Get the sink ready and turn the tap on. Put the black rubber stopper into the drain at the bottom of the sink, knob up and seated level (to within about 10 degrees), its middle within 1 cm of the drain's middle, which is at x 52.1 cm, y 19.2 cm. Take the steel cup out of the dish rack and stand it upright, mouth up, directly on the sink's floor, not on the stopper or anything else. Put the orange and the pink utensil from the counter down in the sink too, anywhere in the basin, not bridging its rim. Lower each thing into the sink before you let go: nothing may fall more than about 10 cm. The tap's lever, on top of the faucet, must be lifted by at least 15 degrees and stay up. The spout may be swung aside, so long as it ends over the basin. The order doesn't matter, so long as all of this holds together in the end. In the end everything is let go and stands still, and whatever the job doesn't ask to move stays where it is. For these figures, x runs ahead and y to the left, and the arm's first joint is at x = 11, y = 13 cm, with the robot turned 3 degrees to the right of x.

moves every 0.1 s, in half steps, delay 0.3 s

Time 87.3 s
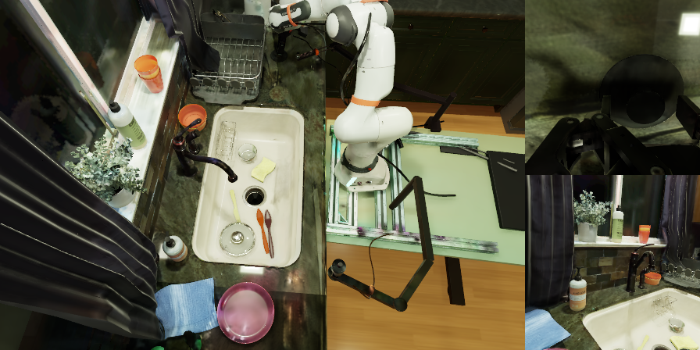C563 R516799573486599502492501400063e573680477

hold
R500500500498502501460
R500500500498502501460
R500500500498502501460
R500500500498500501460
R500500500498500501460
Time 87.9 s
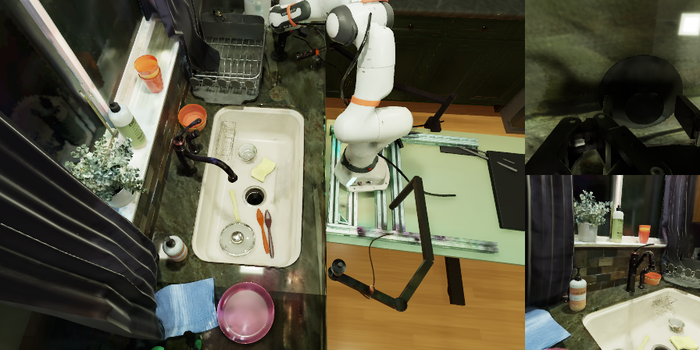C563 R516799573487599502492501400051e573680477

R500500500498500501466
R500500500498500501466
R500500500500500500466
hold
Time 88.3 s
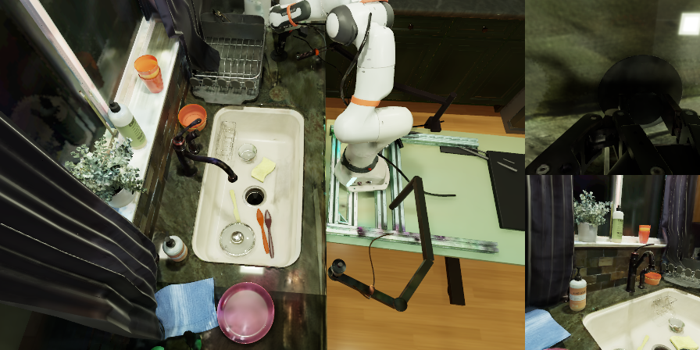C563 R516799573486599502491501400035e573680477

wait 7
R497458502
R492414505
R488374508
R484348508
R482342505
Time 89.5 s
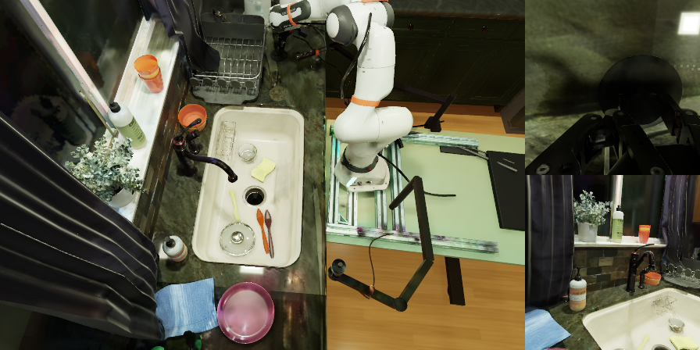C563 R516794573487599502492501400035e573678475

R482348502
R477364479498498501490
R470378457497494502490
R467416433497490502490
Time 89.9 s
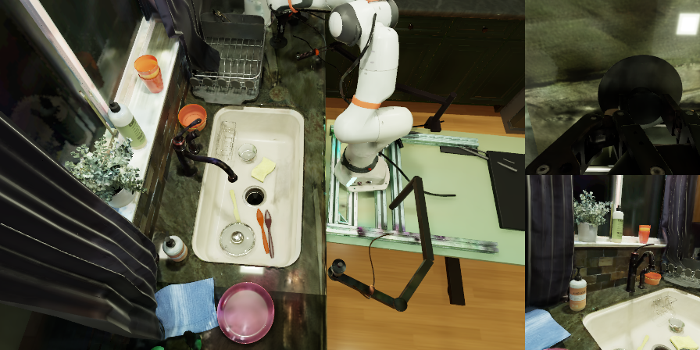C563 R515773574487599502492501400035e574672470

R467446419499488503490
R475474412499486503490
R483492402500486500490
R487498402501484502490
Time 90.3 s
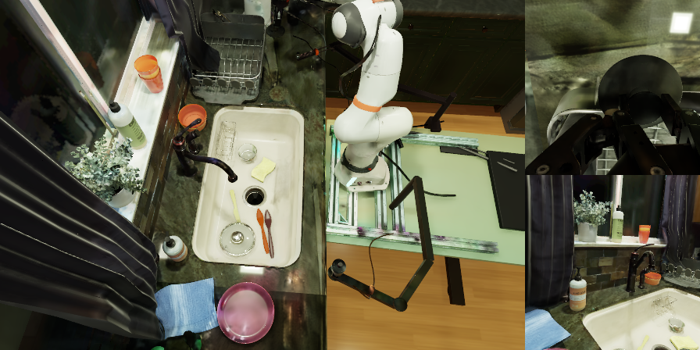C563 R509757565487599500497500400035e574666462

R489498405504484502490
R492500406504484502490
R496502405507484503490
R497504407507486503490
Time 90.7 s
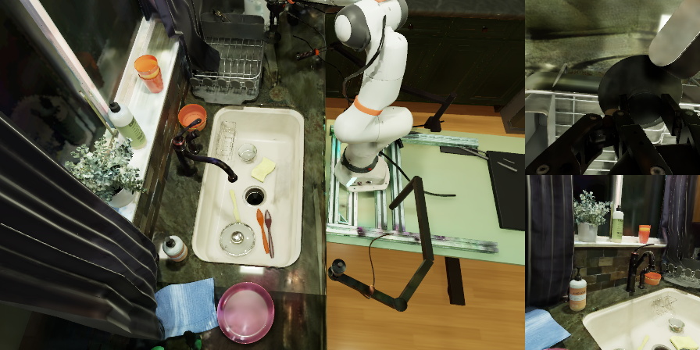C563 R505756552487599497504498400035e574661454

R500506407507486503490
R502508406507486503490
R501508409508484502490
R501508409509484504490
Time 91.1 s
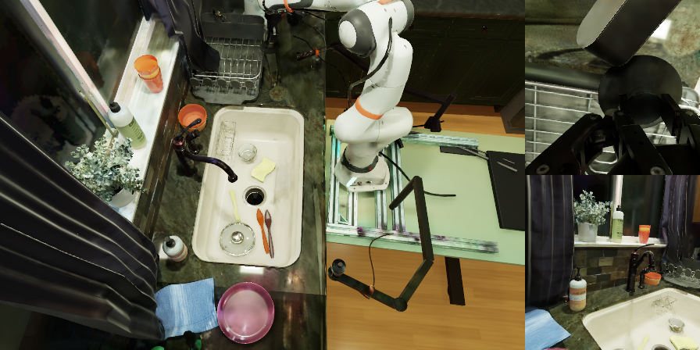C563 R504757535487599495512497401035e575656443

R500508407509484504490
R499508408509486504490
R499508408509484504490
R499508408509484504490
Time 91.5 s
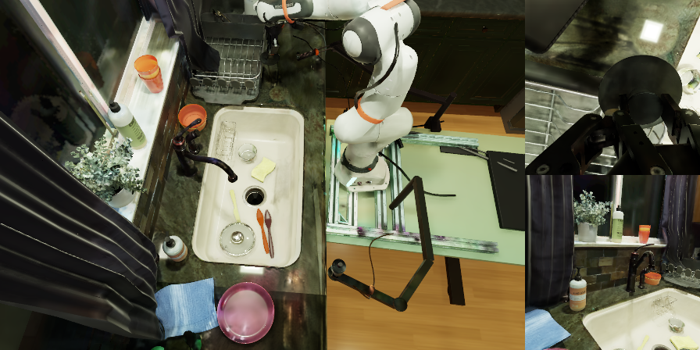C563 R504759521488599494519496402035e575652432

R498508411509484504490
R498510411509484504490
R496512412509484504490
R495514413508484505490
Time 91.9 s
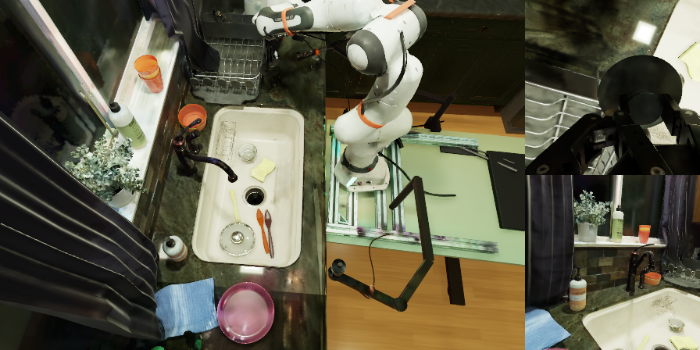C563 R504761508488599493526496403035e576651422

R493518414508484505490
R491522415508484505490
R492524420509484504490
R490530421509484504490
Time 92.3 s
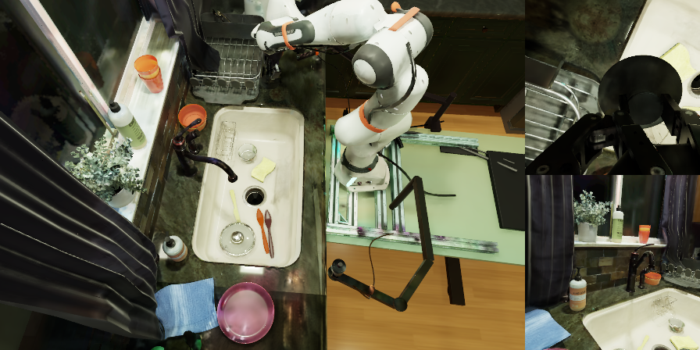C563 R503764492488599492534496406035e578650412

R488534422509484504490
R487536423508484505490
R485540424508484505490
R484544427508484505490
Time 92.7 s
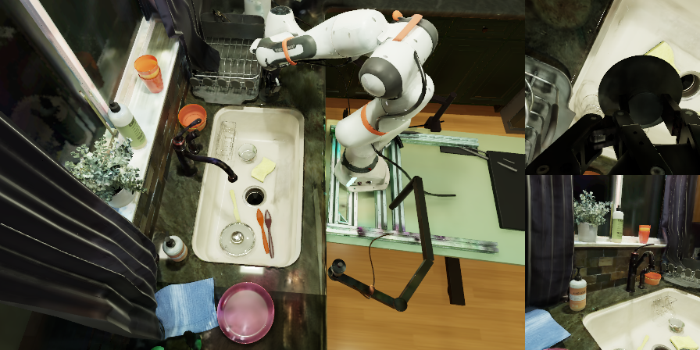C563 R502769478489599491541496409035e580650405

R484544430508484505490
R483546428508484505490
R481548429506484506490
R479546430506484506490
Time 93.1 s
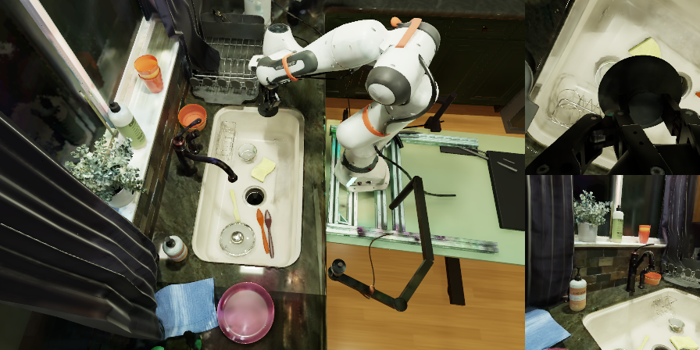C563 R501776467490599491546497411035e582651402

R479548430506484506490
R476552430506482506490
R475554428504482507490
R473558427503482505490
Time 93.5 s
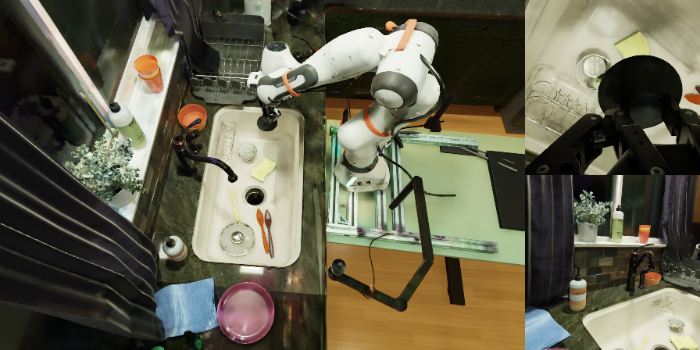C563 R500783455491599491552497415035e582651401

R472560426503484505490
R469560429502484506490
R468564428500486504490
R465566427500486504490
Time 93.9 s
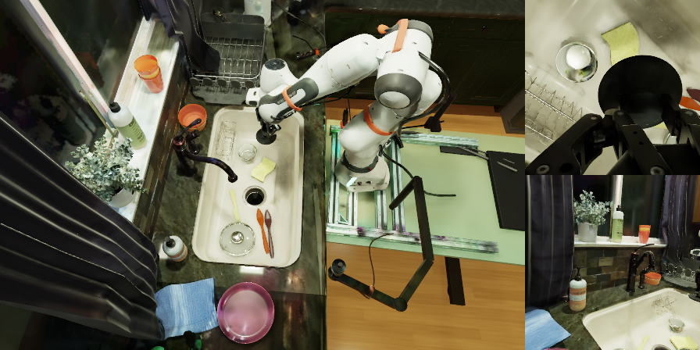C563 R499791444491599492559499420035e581651403

R464568428500486504490
R462572429500486504490
R460576430500486504490
R460578433499486503490
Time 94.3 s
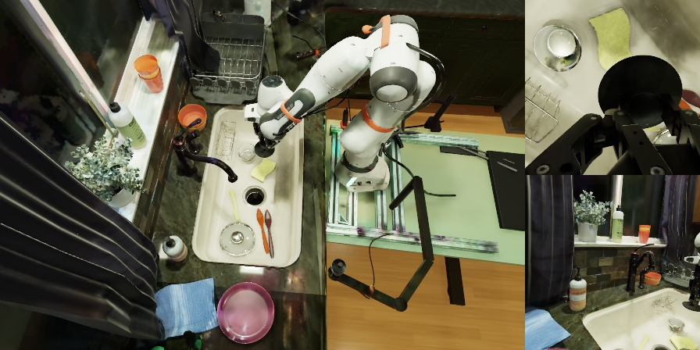C563 R496800432491599491566499425035e574651410

R456582431498486504490
R453586430496486505490
R450586432494486506490
R447588432493486504490
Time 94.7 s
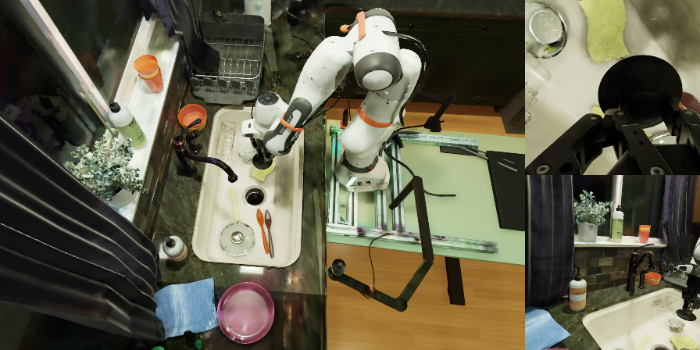C563 R494811424492599493572501431035e563654420

R448588433493488504490
R449584438495488503490
R455566453498490504490
R458558460498492504490
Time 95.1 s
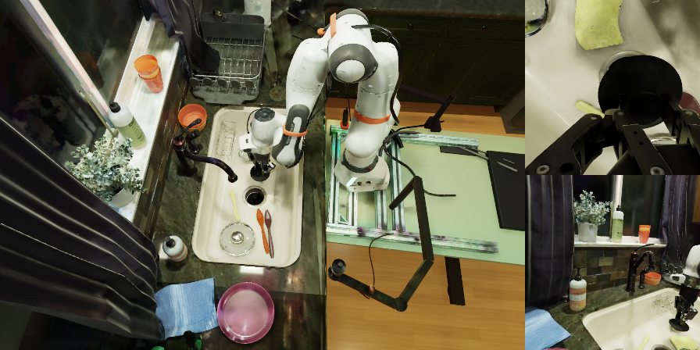C563 R491820417493599491576500435035e551659426

R460550466499492506490
R462544470499492506490
R465540470499492506490
R468536473499494506490
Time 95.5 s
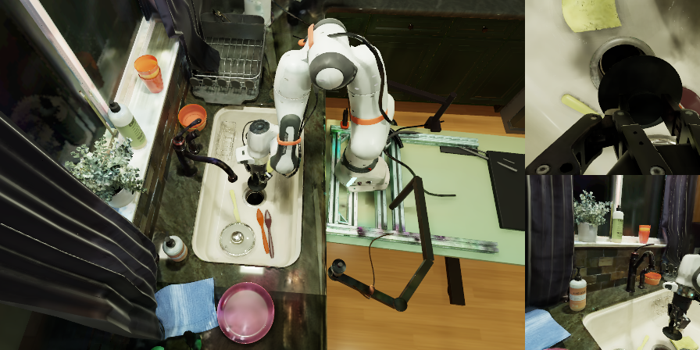C563 R488829411494599490579498439035e540666426

R471532476499496506490
R472528478499496506490
R473526479499496506490
R473524479500496507490
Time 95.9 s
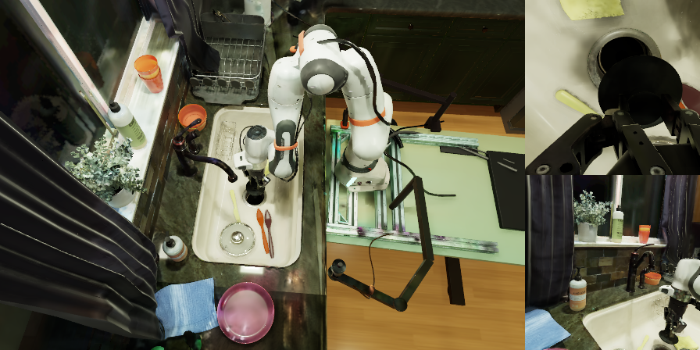C563 R487833408494599489581498441035e536669425

R474524481500496507490
R477520482499496506490
R479514485
R479510490
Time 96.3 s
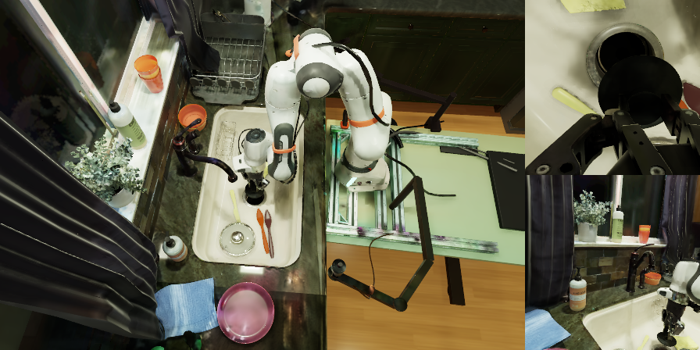C563 R486836406494599489581499442035e533672425

R479508490
R480508491
R482508490
R486508493
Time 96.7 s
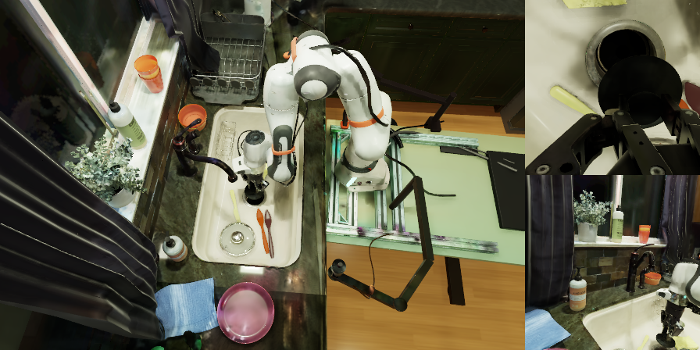C563 R485837406494599489582499443035e532673424

R490506495
R493504497
R496500498
hold
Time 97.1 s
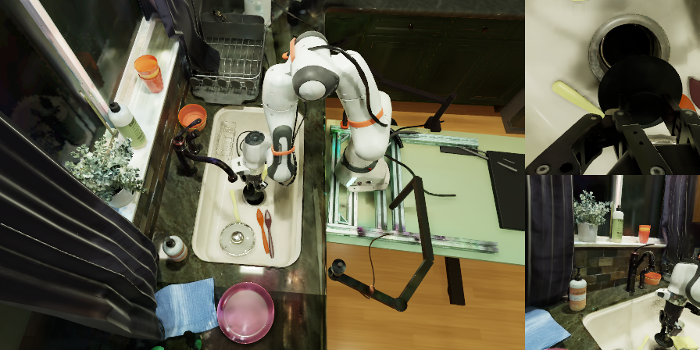C563 R483837405492599488582500443035e531674425

hold
hold
hold
hold
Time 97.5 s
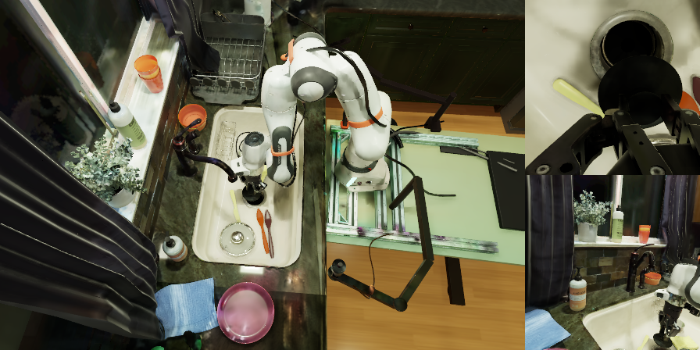C563 R483838405492599488582500443035e530675424

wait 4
R505526508503500501490
R510554515
R515578519
R516600514502500499490
R510606512
R503594508
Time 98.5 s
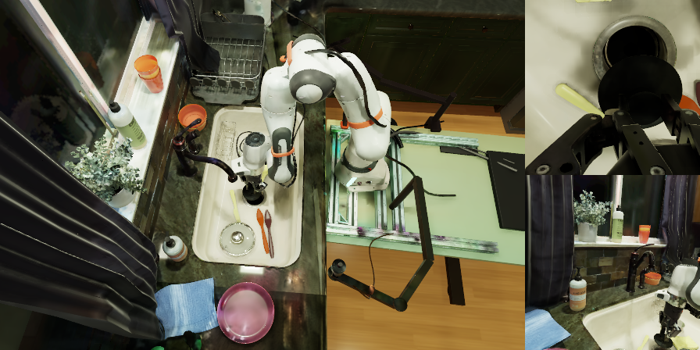C563 R484841407491599490582501443035e527678423

R498584501
R494572499
R493562497
R493546497
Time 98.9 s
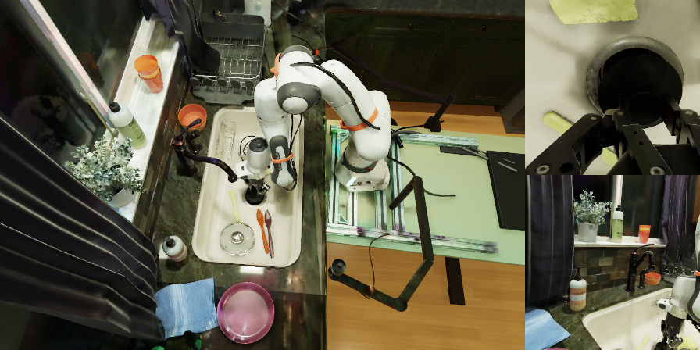C563 R486853409492599491582501443035e520687423

R493540497
R500538500
R499536498
R500536500
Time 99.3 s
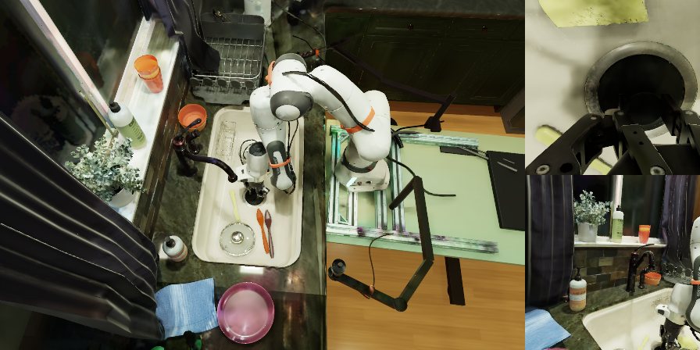C563 R485860409492599491582501443035e516694422

R500534500
R500534500
R499532498
R500526500
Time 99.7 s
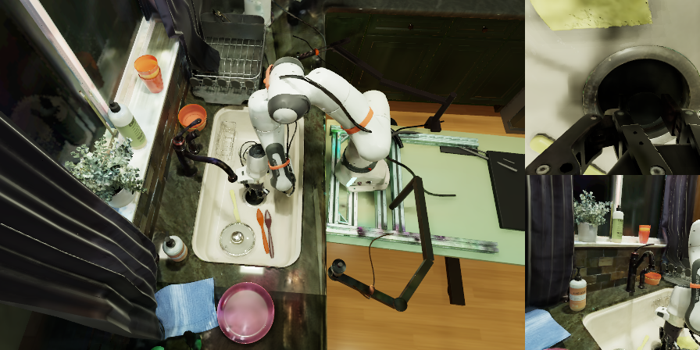C563 R485863409492599491582501443035e514697422

R500520500
R500516500
R500512500
R500512500
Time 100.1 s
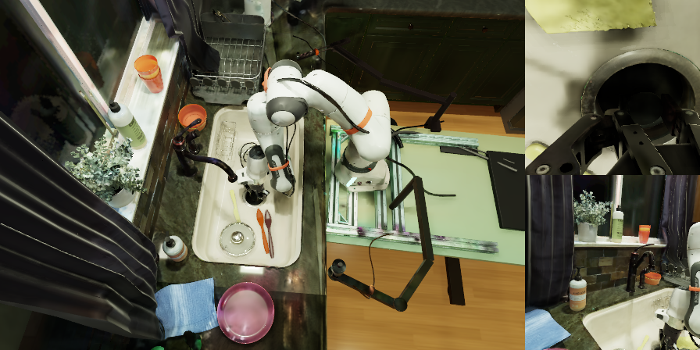C563 R485865409492599491582501443035e514698422

R502512499
R502508499
R502506499
hold
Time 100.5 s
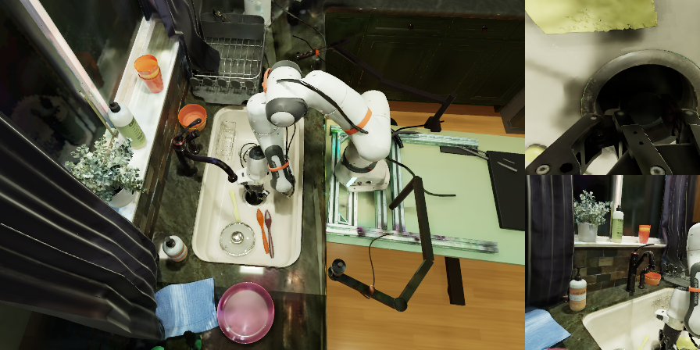C563 R485866409492599490582501443035e513700422

hold
hold
hold
hold
